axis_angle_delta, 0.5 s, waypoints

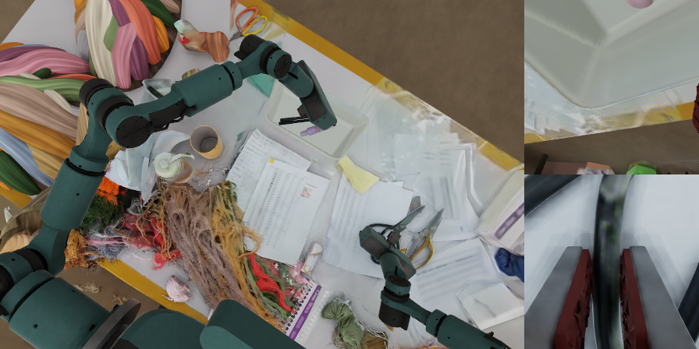R 449 -259 17, 35 -5 -93, -12 -99 0, 9. L 640 91 182, 25 -44 -86, 59 77 -23, 58. Camera 330 95 972, 9 6 -99, 54 -84 0

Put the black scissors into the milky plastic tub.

right position: -0.1 0.0 1.3; rotation: -0.05 -0.98 0.21 0.1; gripper: 0.0
left gripper: 5.8
